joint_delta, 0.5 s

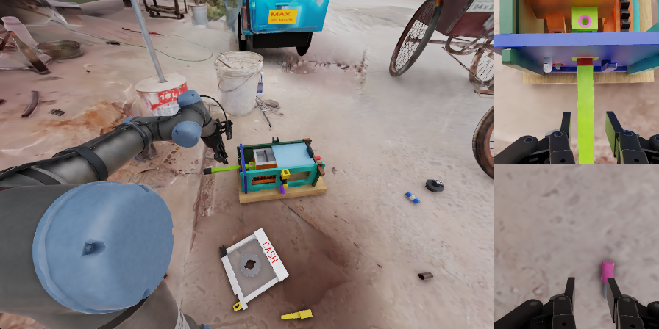R joints -148 -110 -102 -51 94 -28, 222 -882 104, 12 -7 -99, -51 -86 0, 32. L joints -85 -108 -91 -69 74 84, 623 150 184, 4 -27 -96, -99 -17 0, 34. Camera 94 4 750, 66 6 -75, 6 -100 -3

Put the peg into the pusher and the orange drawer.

R462490489521502488501 L500500500500500500499
